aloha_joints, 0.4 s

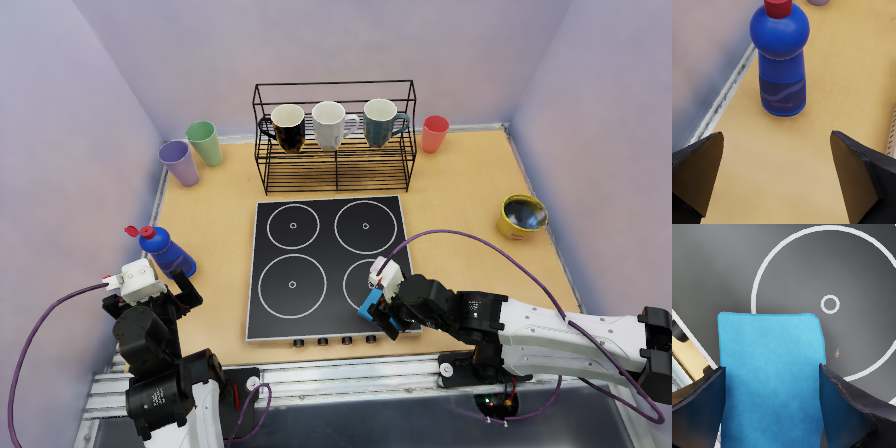R joints 65 49 25 -17 10 9, 128 -82 90, 47 60 -65, 79 -62 0, 66. L joints 16 3 29 -40 -5 -1, 166 371 202, 90 37 -23, 38 -93 1, 84. Camera -129 27 879, 52 -2 -85, -7 -100 -2
[0.287, 0.045, 0.501, -0.696, -0.093, -0.020, 0.99, 1.139, 0.861, 0.440, -0.291, 0.182, 0.158, 0.77]

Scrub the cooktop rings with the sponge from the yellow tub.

[0.287, 0.045, 0.501, -0.696, -0.093, -0.020, 1.00, 1.229, 0.875, 0.467, -0.314, 0.282, 0.244, 0.29]
